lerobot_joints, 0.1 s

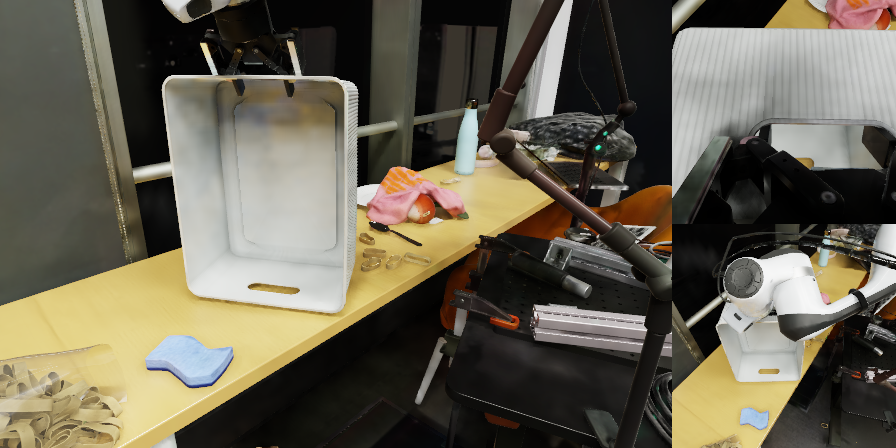R joints 41 34 -18 -73 -26 100 -75, 676 200 360, 17 -56 -81, -96 -28 0, 80. Camera 231 794 430, 44 -82 -38, -88 -47 0
{"j1.pos": 41.4, "j2.pos": 34.5, "j3.pos": -18.3, "j4.pos": -73.4, "j5.pos": -25.8, "j6.pos": 99.7, "j7.pos": -74.7, "grip.pos": 90}

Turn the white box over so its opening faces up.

{"j1.pos": 40.7, "j2.pos": 35.4, "j3.pos": -18.0, "j4.pos": -72.6, "j5.pos": -24.6, "j6.pos": 101.3, "j7.pos": -76.3, "grip.pos": 100}
